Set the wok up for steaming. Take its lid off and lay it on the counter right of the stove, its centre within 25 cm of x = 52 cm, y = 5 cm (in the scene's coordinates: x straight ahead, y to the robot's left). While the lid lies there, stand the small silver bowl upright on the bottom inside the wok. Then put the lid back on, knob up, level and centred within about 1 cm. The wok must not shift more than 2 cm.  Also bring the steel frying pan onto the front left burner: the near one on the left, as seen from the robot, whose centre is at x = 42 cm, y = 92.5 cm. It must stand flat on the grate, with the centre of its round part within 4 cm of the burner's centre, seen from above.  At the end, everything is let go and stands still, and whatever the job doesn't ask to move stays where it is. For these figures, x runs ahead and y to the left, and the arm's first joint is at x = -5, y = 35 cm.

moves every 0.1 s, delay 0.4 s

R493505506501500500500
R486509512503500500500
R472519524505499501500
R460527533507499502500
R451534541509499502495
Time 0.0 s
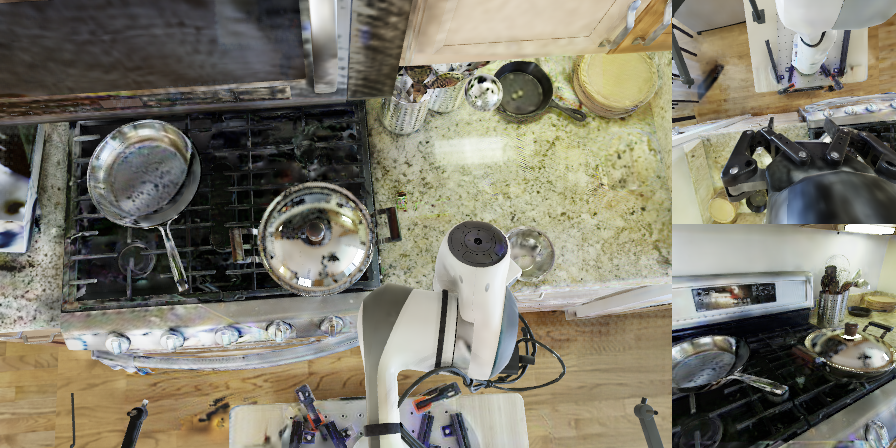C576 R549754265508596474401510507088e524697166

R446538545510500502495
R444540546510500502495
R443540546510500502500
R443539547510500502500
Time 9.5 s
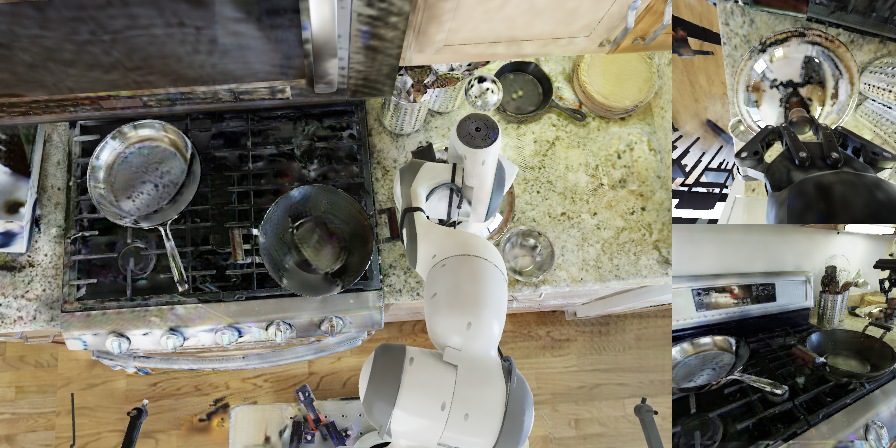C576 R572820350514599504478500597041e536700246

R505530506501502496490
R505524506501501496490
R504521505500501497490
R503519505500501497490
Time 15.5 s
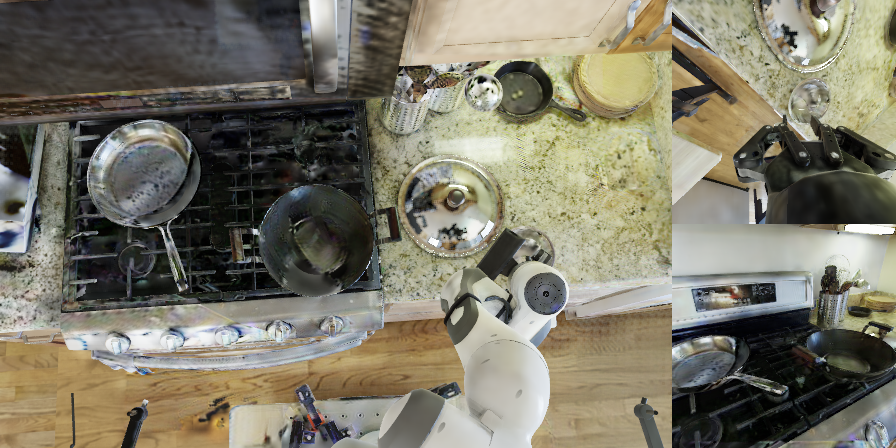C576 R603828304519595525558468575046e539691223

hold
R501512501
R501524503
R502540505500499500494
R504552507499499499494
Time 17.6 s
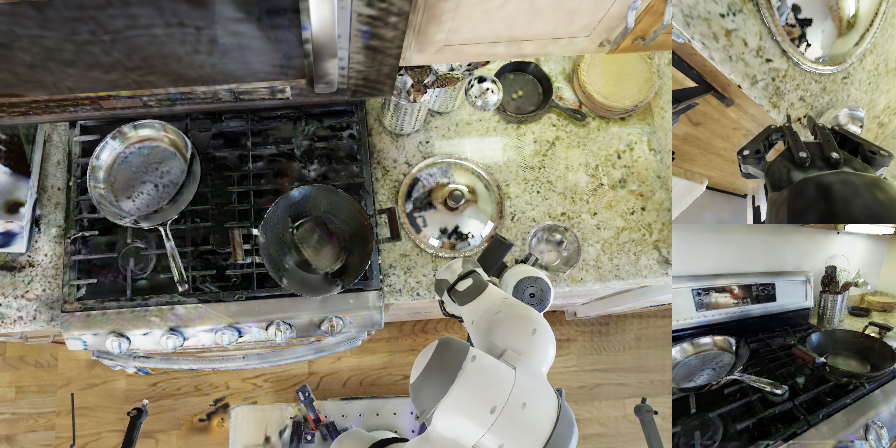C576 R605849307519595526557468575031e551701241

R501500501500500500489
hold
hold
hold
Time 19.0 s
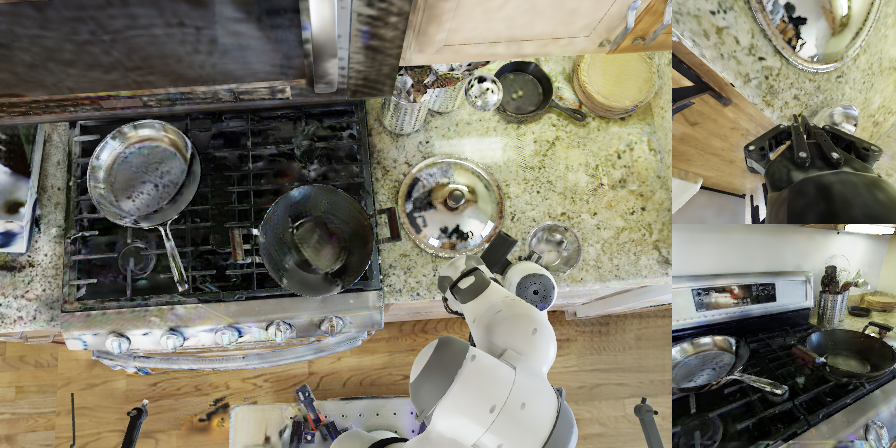C576 R609843309521594527556466575020e548699238

R516489500499505502507
R511494501499504502500
R504498501498503502500
R501500500498503502500
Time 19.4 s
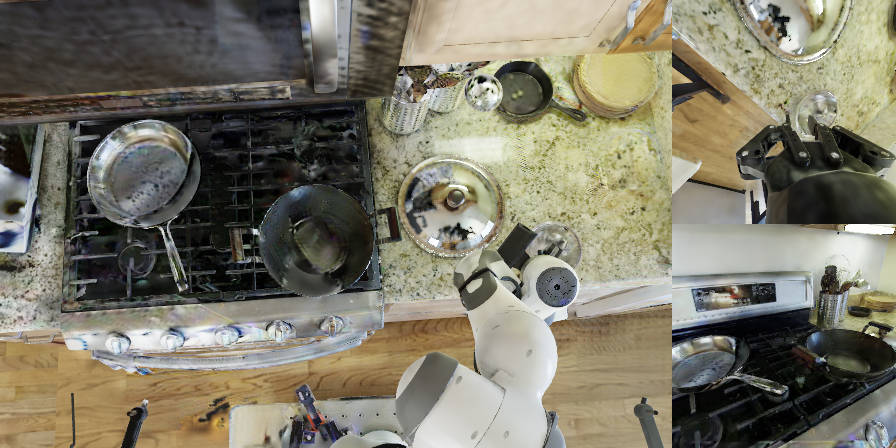C576 R615833309522594527558466573042e545696234

R499501499498502502500
R498502499498502502500
R498501499
R498501499
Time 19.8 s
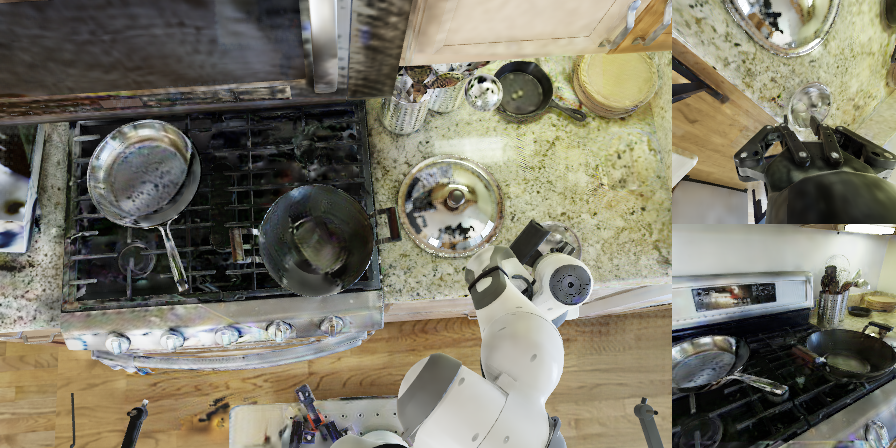C576 R618831310522594526560466572044e545696234

hold
hold
hold
hold
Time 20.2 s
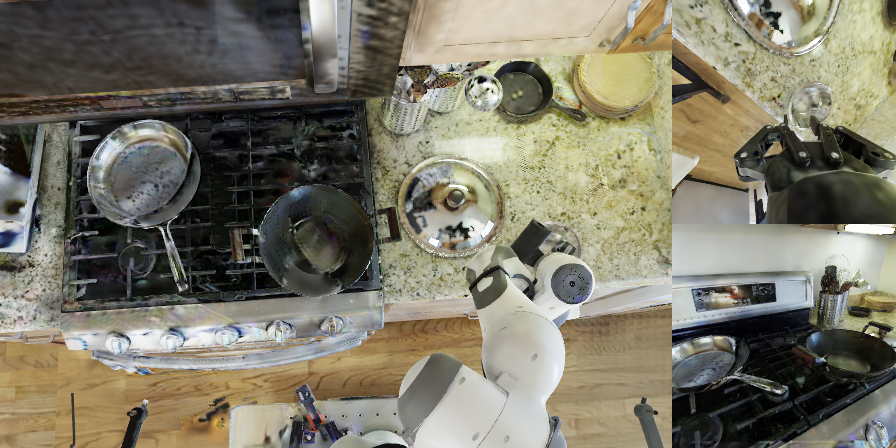C576 R618832309521594525561467572044e546696234

hold
hold
hold
R500510501
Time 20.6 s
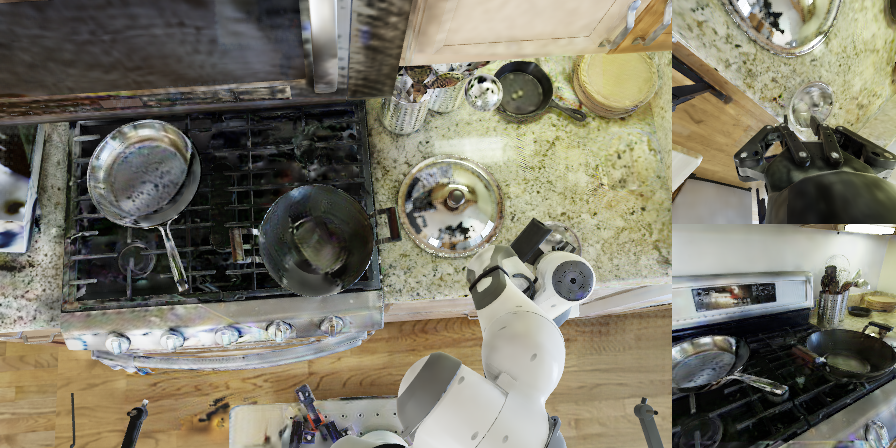C576 R618832310521595524562468572044e545696234

R500521502
R502532504
R504540507
R508538508
R511533507
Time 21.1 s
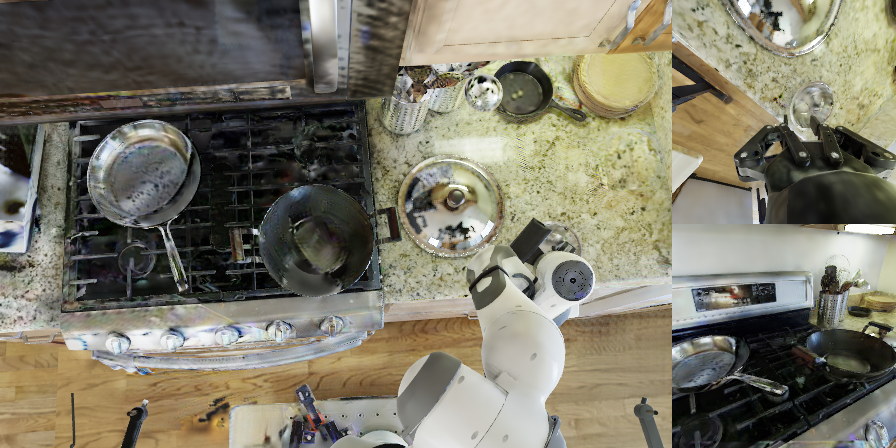C576 R618833309520595523562469572044e546697236

R511525507502499498493
R511518506502499498493
R509512505502498498493
R507508505502498498500
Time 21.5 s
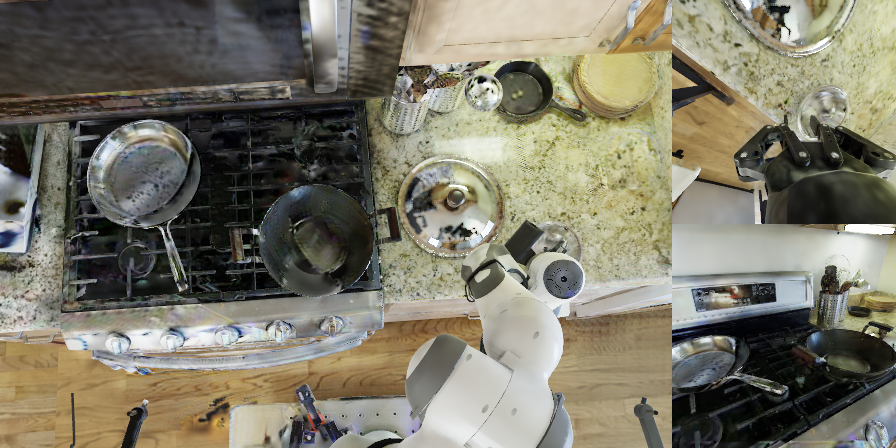C576 R617845311520595522563470572042e550702242

R506505504503499498500
R505504503503499499500
R504502502
R505501501
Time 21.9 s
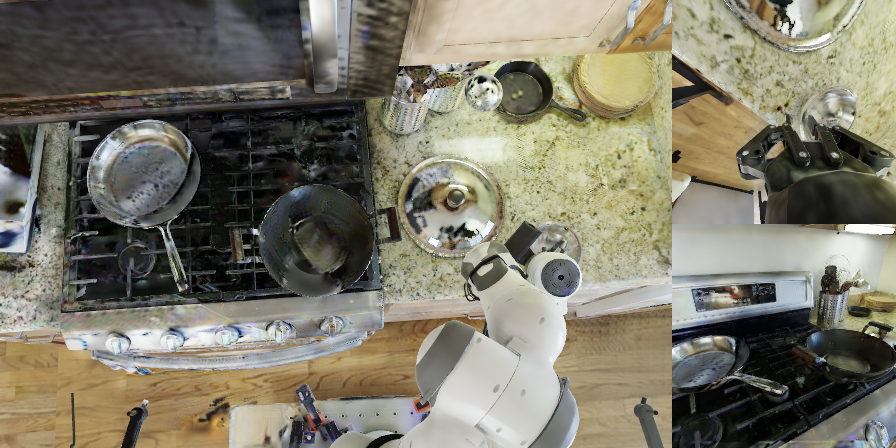C576 R619849312520595522563470572034e553705245

R504500500
R503499500
R503499500502499498465
R502499499501499498465
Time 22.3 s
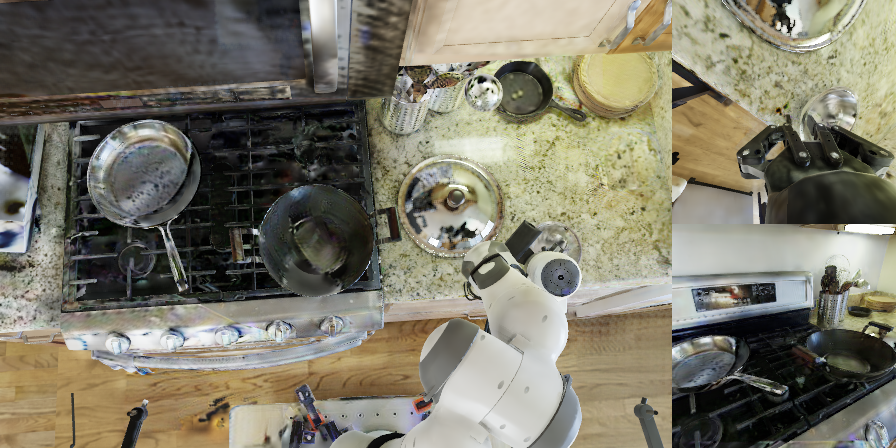C576 R619850312520595523563470572034e555706246

R501500499501499499469
R500500499500499499479
R499499498500500500488
R499499498
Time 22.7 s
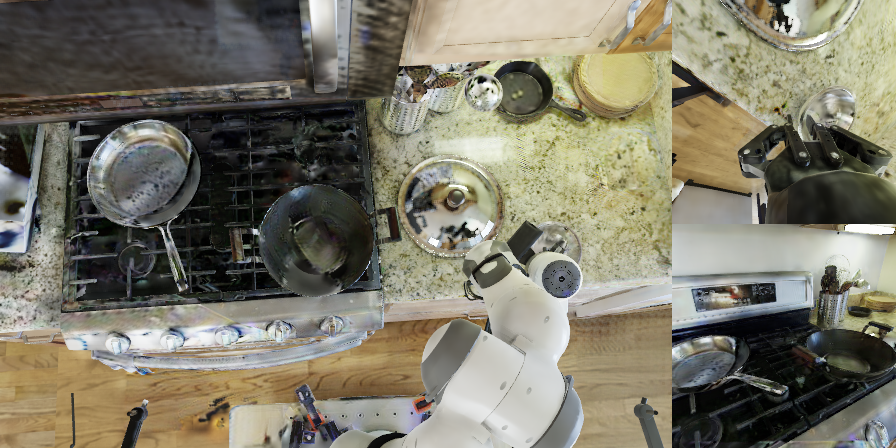C576 R620850313521595524562468572016e555706246

R499499498
R499499498
R499499498
R499499498
